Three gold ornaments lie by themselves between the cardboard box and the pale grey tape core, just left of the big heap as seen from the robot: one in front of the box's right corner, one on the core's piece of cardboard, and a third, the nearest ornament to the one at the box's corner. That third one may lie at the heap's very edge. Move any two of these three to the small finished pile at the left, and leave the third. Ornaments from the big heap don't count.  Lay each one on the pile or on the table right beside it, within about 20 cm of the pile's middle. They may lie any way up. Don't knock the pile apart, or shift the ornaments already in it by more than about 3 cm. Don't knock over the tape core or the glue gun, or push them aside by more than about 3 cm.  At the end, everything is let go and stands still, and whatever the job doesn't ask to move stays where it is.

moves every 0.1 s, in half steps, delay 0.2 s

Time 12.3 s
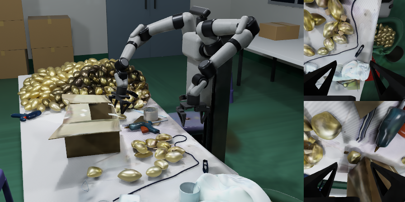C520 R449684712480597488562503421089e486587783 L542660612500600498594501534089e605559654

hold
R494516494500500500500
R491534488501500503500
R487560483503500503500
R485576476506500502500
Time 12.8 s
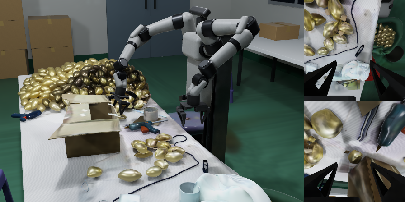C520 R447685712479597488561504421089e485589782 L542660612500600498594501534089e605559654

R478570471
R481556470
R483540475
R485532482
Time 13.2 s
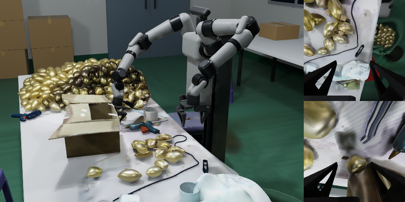C520 R442699709477597491561507421089e485598773 L542660612500600498594501534089e605559654

R496518488498500499494
R503506492498500499494
R501500496498500499489
R500500500498500499489
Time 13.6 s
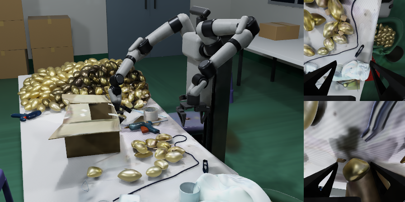C520 R439704706477597491561507421085e486603767 L542660612500600498594501534089e605559654

R500500500498500499489
R501500498500500500489
R501500498500500500489
R500500500500500500489
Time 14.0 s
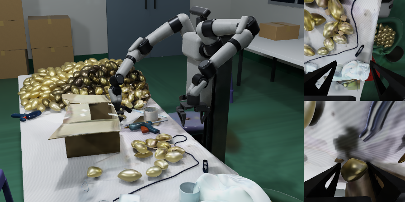C520 R440704706477597490561507421067e486603767 L542660612500600498594501534089e605559654

R499502502500500500489
R500502500500500500494
R500500500500500500494
R500500500500500500494
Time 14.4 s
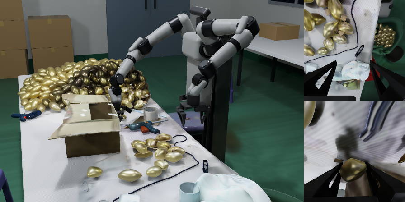C520 R440704706477597490561506421060e486603767 L542660612500600498594501534089e605559654

R498500499500500500505
hold
hold
R509486505
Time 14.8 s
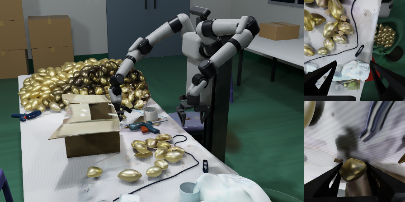C520 R440704706477597490561506421060e486603767 L542660612500600498594501534089e605559654

R519472511
R524448521
R523434538
R518420538
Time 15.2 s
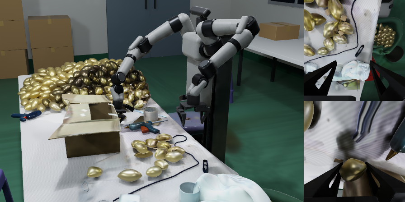C520 R445700705480597488562503422060e486600771 L542660612500600498594501534089e605559654

R516412533
R526432509501506504500
R543458488499510504500
R574490460497514503500
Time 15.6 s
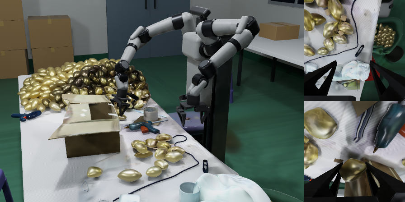C520 R450684709479597488561504421060e485589781 L542660612500600498594501534089e605559654

R592502439495518502500
R603504426495518502500
R610508423494516500500
R613508422494516500500
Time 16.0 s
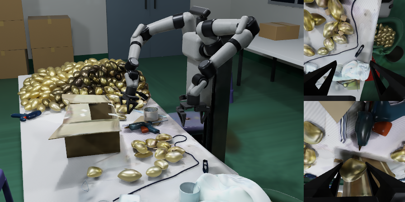C520 R461681701475596486553502415060e486586783 L542660612500600498594501534089e605559654

R612508423494518500500
R615508422494518500500
R617508421494516500500
R617506421494514500500
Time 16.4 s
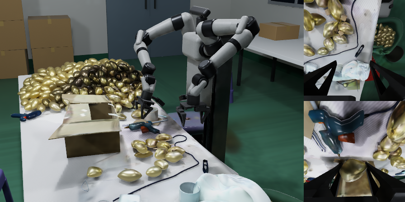C520 R484681683471594483538495408060e486594772 L542660612500600498594501534089e605559654

R616504420493516502500
R612504419493518502500
R614504420493516502500
R610514423491516501500
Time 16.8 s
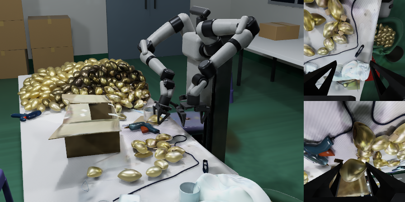C520 R506682666467593481525489404060e491605755 L542660612500600498594501534089e605559654

R607528426491518501500
R583552445496510499500
R565568460
R536564477
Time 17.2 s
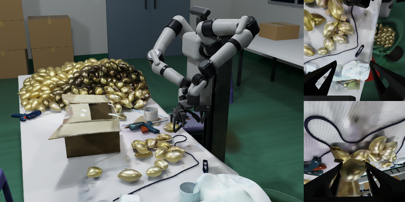C520 R525687651463591480513484402060e504615737 L542660612500600498594501534089e605559654

R520556492
R510540495
R510532497
R505518498e511524506
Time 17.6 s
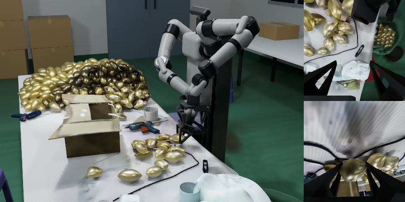C520 R530700647464591481511484402060e513623733 L542660612500600498594501534089e605559654

R503506499e507518505
R503502503
R501504509
R500504506
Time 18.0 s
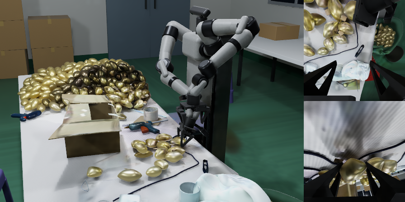C520 R531702645464591478513482403060e515626733 L542660612500600498594501534089e605559654

R500504506
R501502504
R499502504
hold
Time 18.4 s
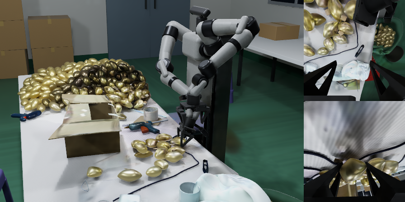C520 R531702646464591479513483402060e515626733 L542660612500600498594501534089e605559654

R500500500500500500514
R502500501500500500512
R500500500500500500508
R500498500
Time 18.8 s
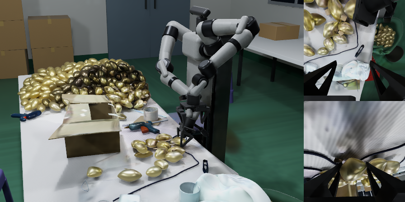C520 R531703647464591480513483402067e515626733 L542660612500600498594501534089e605559654

hold
hold
R504488501
R509474505
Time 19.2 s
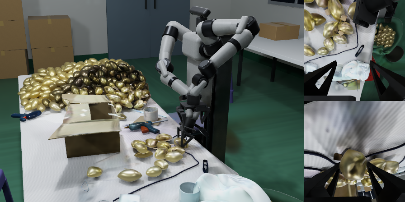C520 R532702646464591480513483402071e515626733 L542660612500600498594501534089e605559654

R509448512
R500430517
R491420520
R483420524
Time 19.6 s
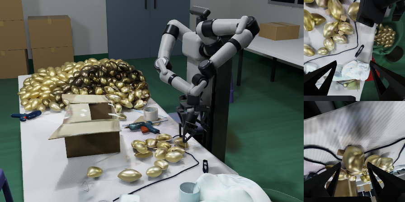C520 R534695648465591479514483402071e512623734 L542660612500600498594501534089e605559654

R484442520
R486464514
R490486509
R494496504e497486497
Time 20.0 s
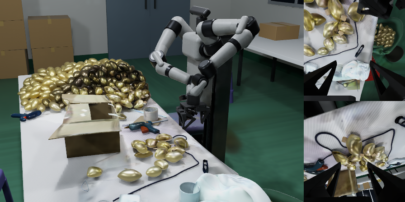C520 R533680652465591479514483402071e505615735 L542660612500600498594501534089e605559654

Re499490496
hold
R499498496
R499498496
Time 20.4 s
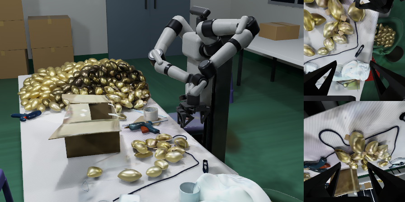C520 R531680653464592482512485402071e504613736 L542660612500600498594501534089e605559654

hold
hold
hold
hold
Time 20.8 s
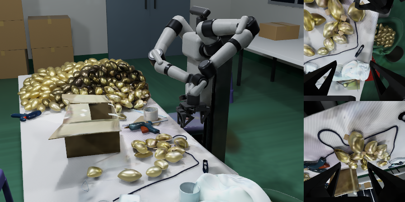C520 R531680653464591481512484402071e504613736 L542660612500600498594501534089e605559654

hold
hold
hold
hold
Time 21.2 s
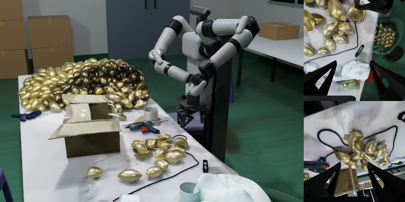C520 R531679653464591480513484402071e504613736 L542660612500600498594501534089e605559654

hold
hold
hold
hold
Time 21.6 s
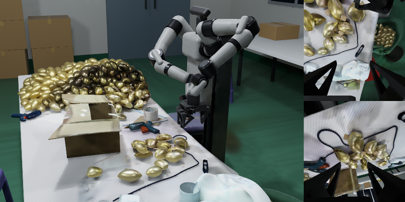C520 R531679653464591480513484402071e504613736 L542660612500600498594501534089e605559654

hold
hold
hold
hold
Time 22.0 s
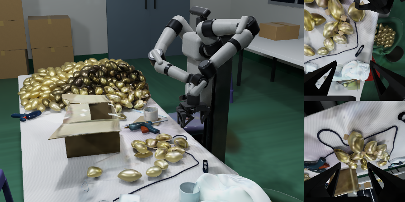C520 R531679653464591480513484402071e504613736 L542660612500600498594501534089e605559654

done
